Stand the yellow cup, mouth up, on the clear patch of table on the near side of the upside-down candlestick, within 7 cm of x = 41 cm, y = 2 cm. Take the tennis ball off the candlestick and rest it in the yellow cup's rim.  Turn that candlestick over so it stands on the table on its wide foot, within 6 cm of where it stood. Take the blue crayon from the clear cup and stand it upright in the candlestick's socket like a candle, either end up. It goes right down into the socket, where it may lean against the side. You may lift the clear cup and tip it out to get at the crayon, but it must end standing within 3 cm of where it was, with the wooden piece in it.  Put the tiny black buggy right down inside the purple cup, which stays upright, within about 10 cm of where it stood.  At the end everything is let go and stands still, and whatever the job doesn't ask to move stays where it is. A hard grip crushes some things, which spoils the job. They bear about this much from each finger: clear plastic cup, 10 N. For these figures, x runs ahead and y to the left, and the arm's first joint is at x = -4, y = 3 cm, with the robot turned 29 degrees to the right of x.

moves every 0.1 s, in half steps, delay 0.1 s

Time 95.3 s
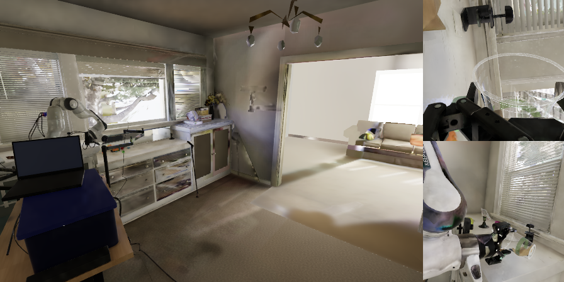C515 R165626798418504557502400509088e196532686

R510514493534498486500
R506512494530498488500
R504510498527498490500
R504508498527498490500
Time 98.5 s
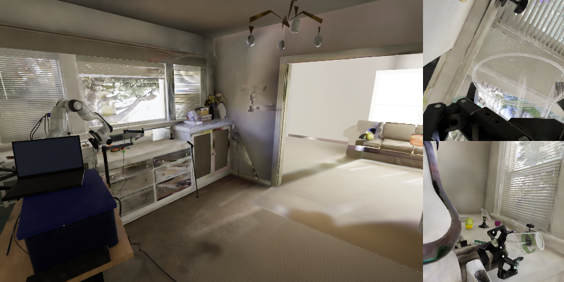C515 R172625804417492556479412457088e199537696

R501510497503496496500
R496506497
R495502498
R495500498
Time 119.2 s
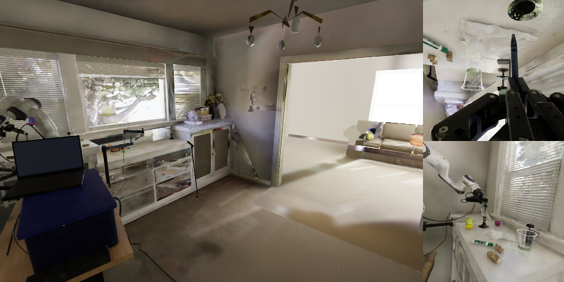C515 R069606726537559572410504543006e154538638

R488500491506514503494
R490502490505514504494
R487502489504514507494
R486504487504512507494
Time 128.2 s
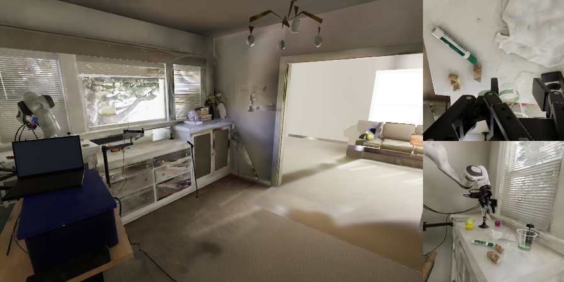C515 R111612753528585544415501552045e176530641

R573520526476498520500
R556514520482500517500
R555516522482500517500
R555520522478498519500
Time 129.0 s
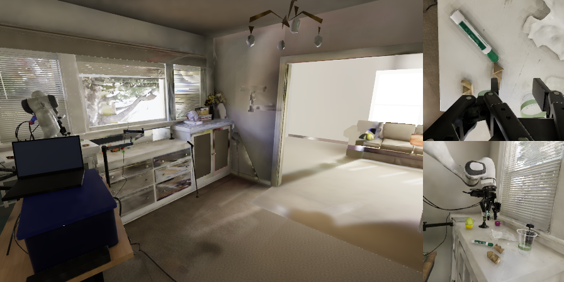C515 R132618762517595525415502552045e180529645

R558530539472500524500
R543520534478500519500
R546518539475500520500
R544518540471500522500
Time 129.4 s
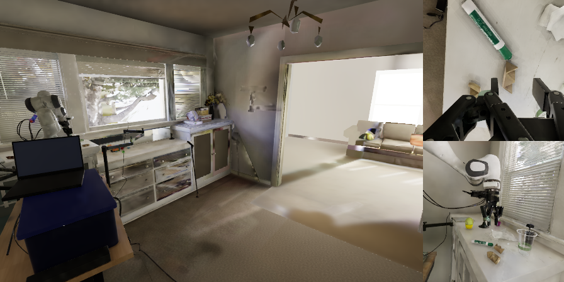C515 R141623767510599514415501552045e182528652

R544518540469500523500
R553522544464502526500
R557526547459502529500
R538516536466502525500
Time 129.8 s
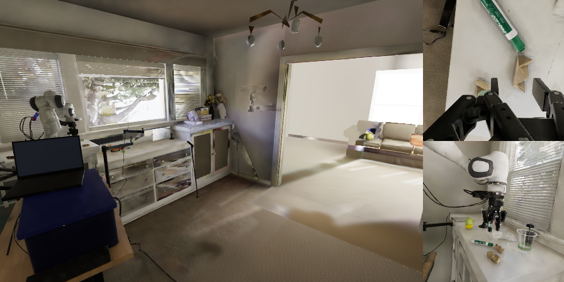C515 R150627772501600500415501552045e183528661

R533518539464500526500
R529518537461500528500
R532520538454500534500
R537522544451502535500
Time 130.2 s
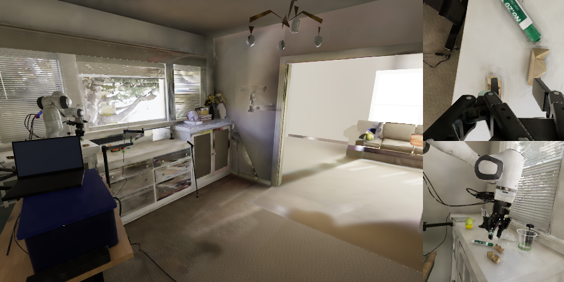C515 R158632775492598483415502552045e185529675

R524514540465502528500
R520514541467502527500
R514508534469502526500
R512502530470502525500
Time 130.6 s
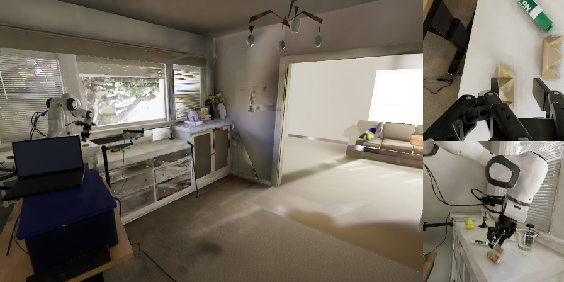C515 R165637779481592465415502553045e189534690

R508496527479502520500
R507494526481502519500
R502492521483502518500
R501490520483502518500e506534549
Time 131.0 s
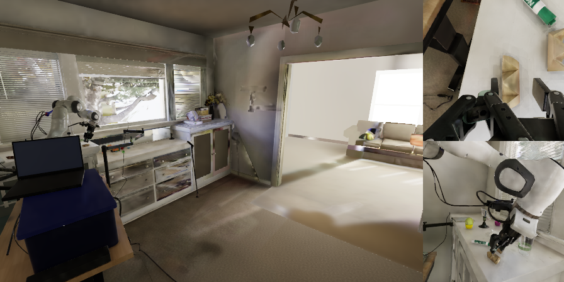C515 R168640782475586455415503553045e192539700

R504490520484502517500e505534547
R504492520486502517500
R501492520485502515500
R499492519487500514500
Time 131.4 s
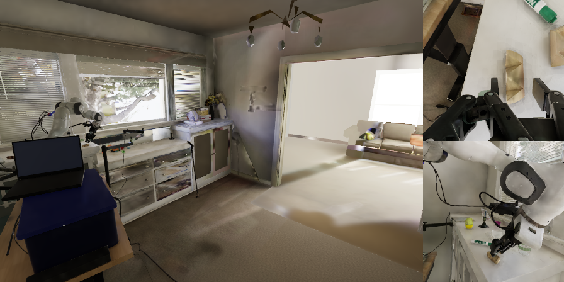C515 R171641783471581449415502553045e193543706

R495488516491500512500
R492486515494502510500
R491482512496502509500
R490480507498502508500
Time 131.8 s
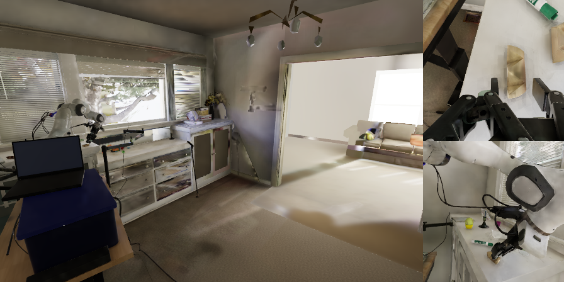C515 R172642784469578446415503552045e194546710

R490478507498502508500
R489480506498502508500
R494484506499502507500
R496492505
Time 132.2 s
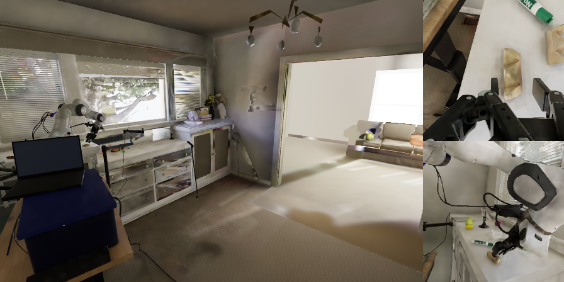C515 R171640785467577446415501553045e194547711

hold
hold
hold
hold
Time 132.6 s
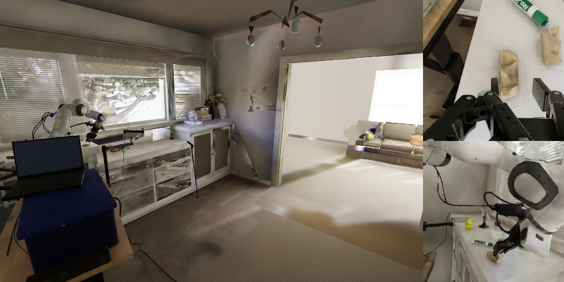C515 R170640785465576446415499553045e194547711

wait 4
R494512489500498500500
R490524481
R486532474500496500500
R485536472
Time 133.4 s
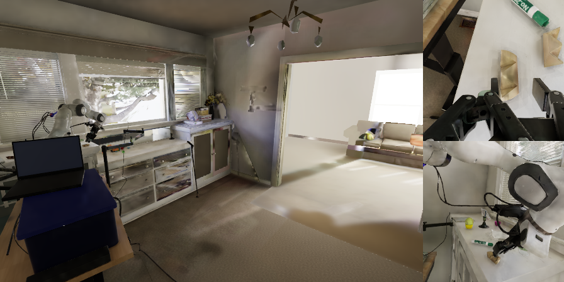C515 R170641784466576445415500552045e194547711

R486536474504496498500
R489532476
R491526480
R493522479
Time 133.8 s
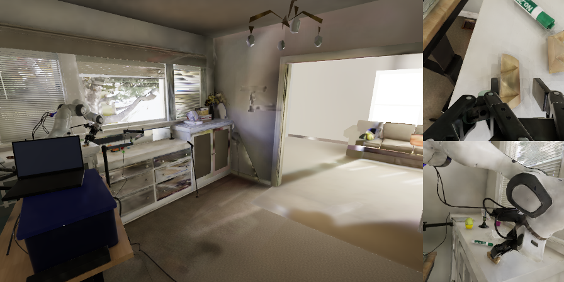C515 R167645782466575443414500551045e193547711

R497516481
R497516481
R497514481
R497512481
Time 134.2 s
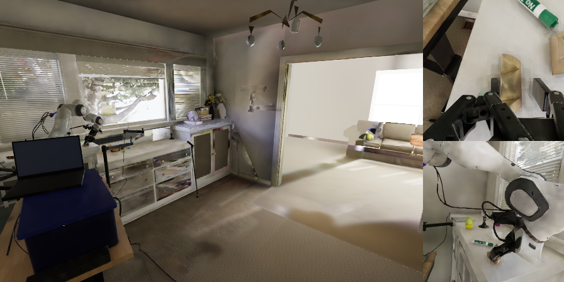C515 R167647781467575443414500550045e192547711

R498508483
R499504485
R500500487
R498500488
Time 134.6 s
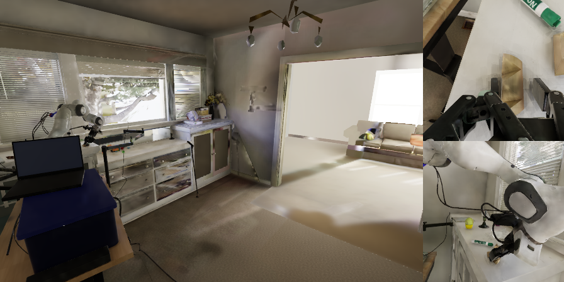C515 R166648780467575443414500550045e192547711

R500500487
R500500487502498499460
R499502489500498500460
R500504496499498498460
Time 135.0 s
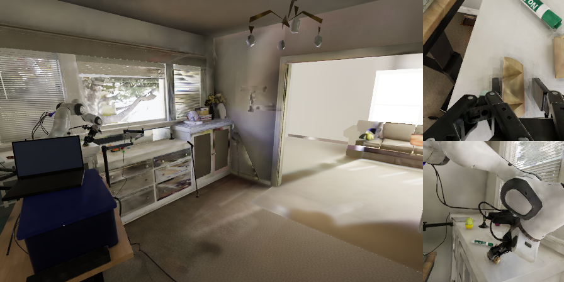C515 R166648779467577445414499551037e192545709

R502506499499500498468
R504504503499500498478
R505504502499500498482
R505504502499500498482
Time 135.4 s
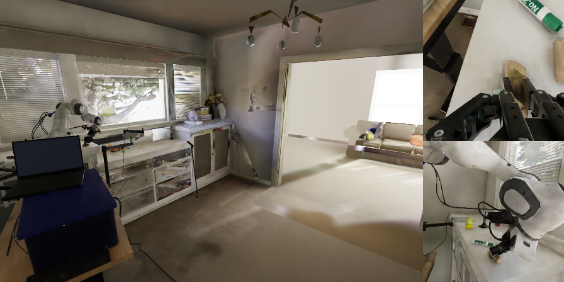C515 R166648778467577445414499550018e192545708

R505504502499500498482
R505504502
R504504503
R504504503
R504504503
R504504503
R504504503
R502504504
R502504504
R502504504
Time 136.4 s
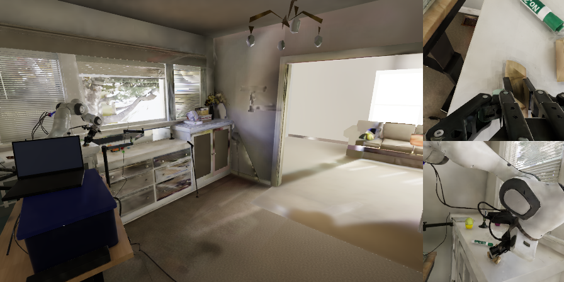C515 R166648778468577445414500550018e192545708

R502504504
R502504504
R502504504
R502504504
R502504504
R502504504
R502504504
R502504504
R498456505502500499490
R496408509505500497490
R484364520513498495490
R470328525519498492490
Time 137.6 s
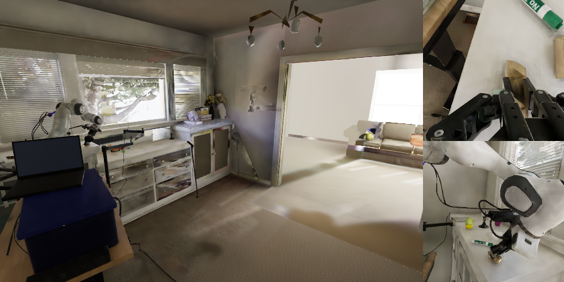C515 R167645780469578446414501550018e192544707

R469356514515498494490
R461364516519498492490
R457378521519496490490
R446398531525496487490
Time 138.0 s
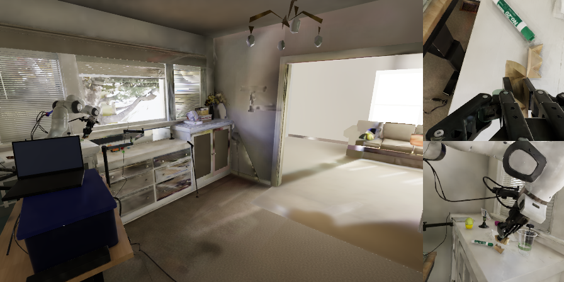C515 R164626785473585455413499550018e190540701

R438410538528496485490
R431436549535496481490
R427458558541496480490
R424474561545494478490
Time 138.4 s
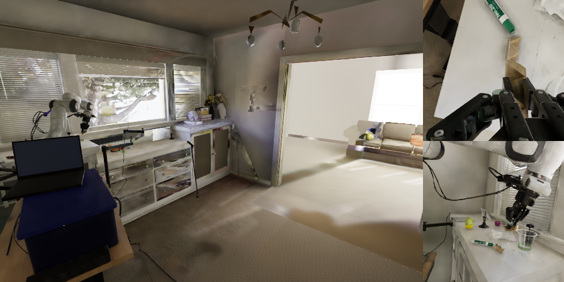C515 R157616792482593468413500549018e187538697

R427480558543494479490
R444484535531496486490
R454486525529498487490
R463488520527498488490
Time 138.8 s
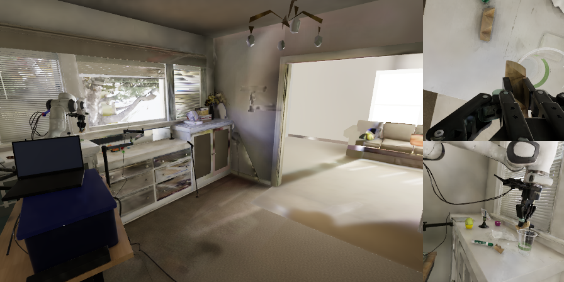C515 R147614803494599488411500546018e183537696

R467488518527498488490
R471486504522498490490
R472486499519498492490
R478486496517498493490
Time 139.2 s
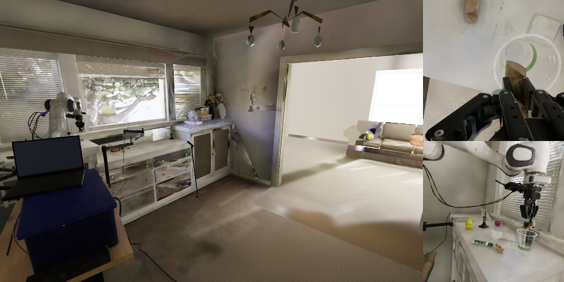C515 R143615809501600501411500545018e181537695

R482486496517498493490
R482488496515498494490
R483488493515500494490
R483488493513500495490
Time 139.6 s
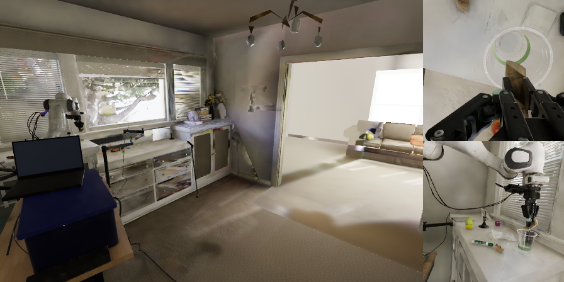C515 R141615811505599509410501544018e180536693

R484488491513500495490
R486488487508500498490
R491488482
R494486480
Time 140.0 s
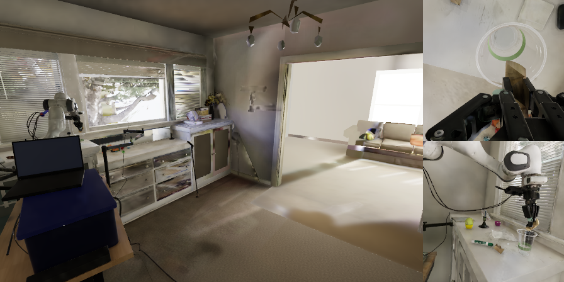C515 R139615813508599515410501544018e179536693

R497486481
R497486481
R497486481
R497488481
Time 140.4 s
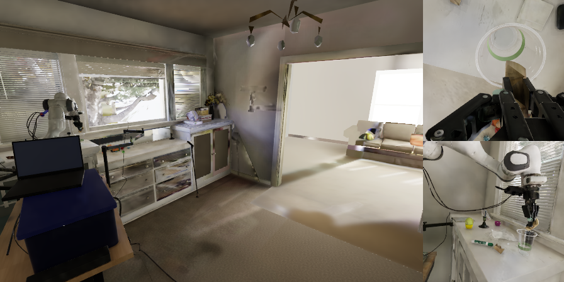C515 R139614813508599515410501544018e179536692

R497492486
R497496490
hold
hold
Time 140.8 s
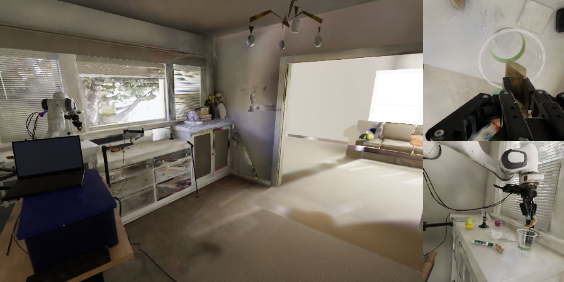C515 R139613810508598516410501544018e180534690

R497504504
R497504504
R496502502
R495502503
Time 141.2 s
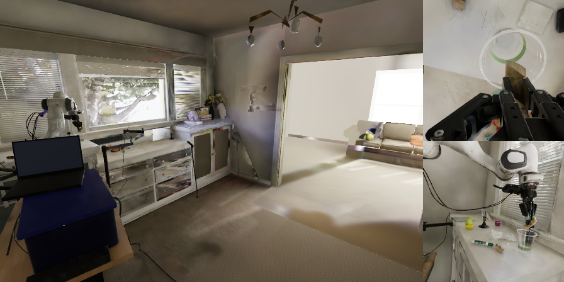C515 R139613810508598516410500545018e180534689

R496502502
R497502504
R497502504
R500502504
R498526505
R498552505
R499570503
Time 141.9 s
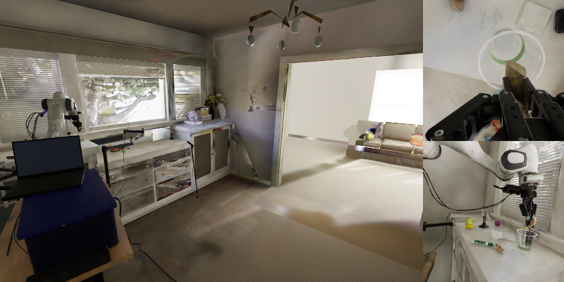C515 R138614810507599516410500544018e179535690

R501574502
R504564500
R504538500
R505528502
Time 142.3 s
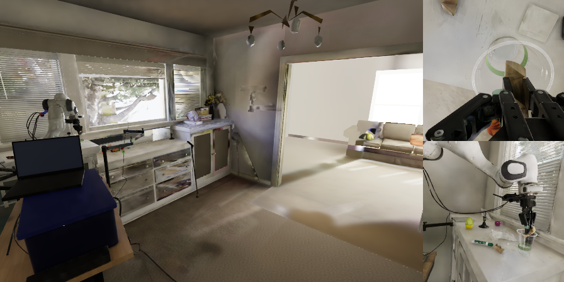C515 R138625811506599515410499543018e179536692

R505520502
R505520502
R505522502
R505522502
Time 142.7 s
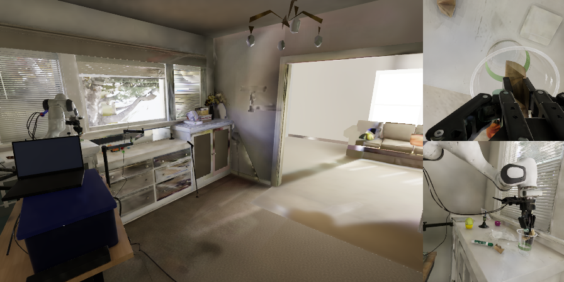C515 R138628810506599515410499543018e179536693

R505522502
R506522503
R508518502
R508512502
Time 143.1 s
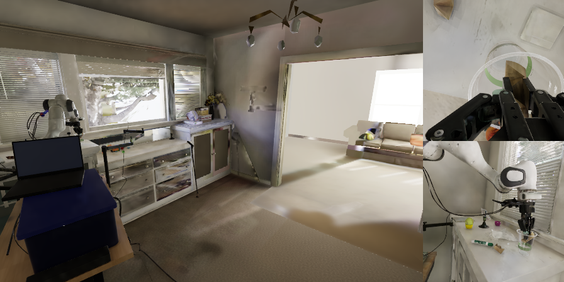C515 R137631810505599514410499543018e179536694

R508506502
R506502503
R506500503
R506500503
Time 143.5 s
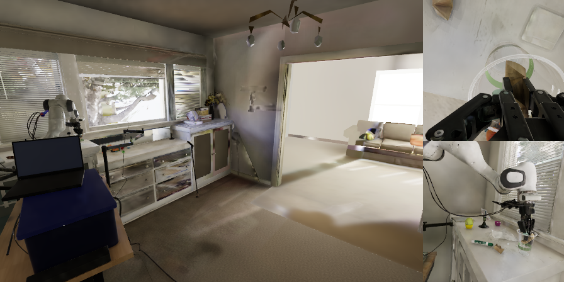C515 R138632810506599514410499543018e179537694

hold
hold
hold
hold
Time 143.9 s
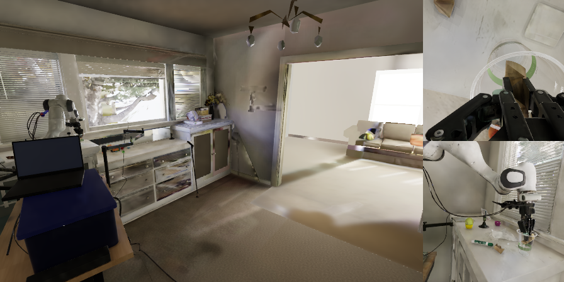C515 R139632811507599515410500544018e179537694

R499500498500500500514
R499500498500500500508
R499500498500500500508
hold
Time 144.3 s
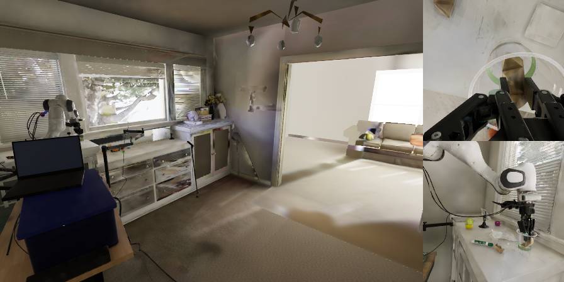C515 R138632811507599515410500544025e179537694

hold
hold
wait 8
R500454500
R501408502
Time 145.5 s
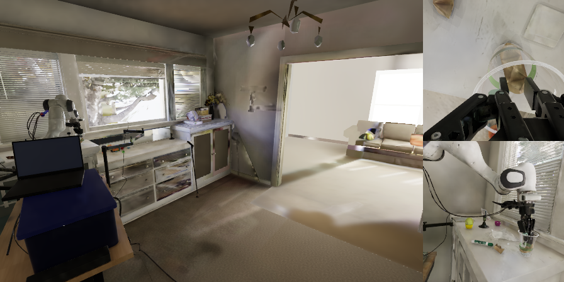C515 R138632811507599515410500544026e179536693

R503376496500500500540
R506360490498498501540
R517362473496498500540
R526370459494496501540
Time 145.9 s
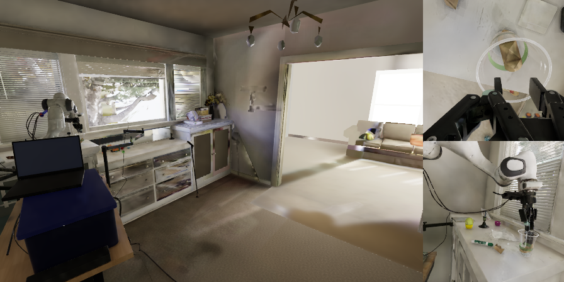C515 R139617811509598518411499545043e180535690

R519410463493496504540
R513448473493496504531
R504480482491496505522
R501498488491496505512
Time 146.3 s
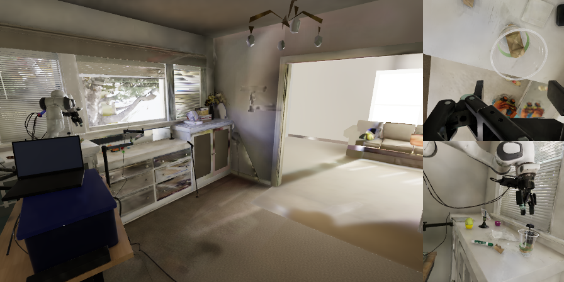C515 R142603808510598519411500545081e181532684

R500502491491496505500
R498502492491496505500
R500500496493496504500
R499498498495498503500
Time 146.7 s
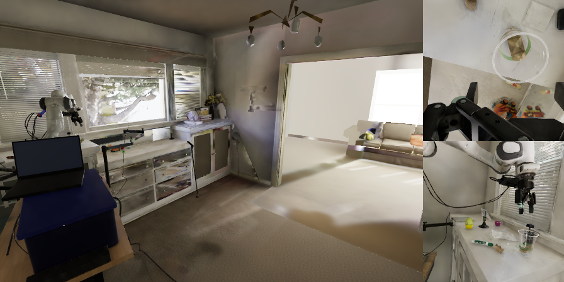C515 R142604806509598517410500544088e181532683

R496496502
R496496505
R496498505
R496500505
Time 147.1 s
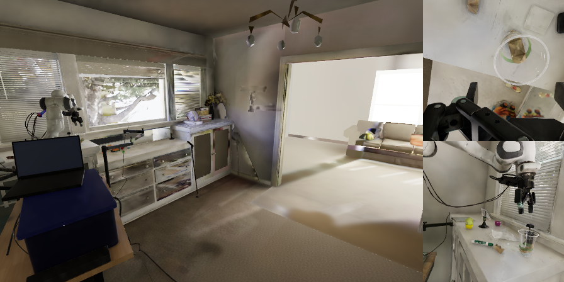C515 R142603806507599515410500544088e181532684

R497502504
hold
hold
hold
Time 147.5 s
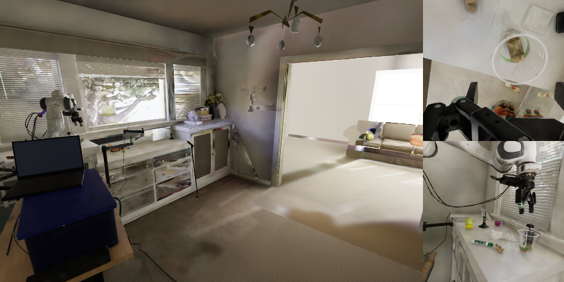C515 R142604806507599515410500544088e181532684

hold
hold
hold
hold
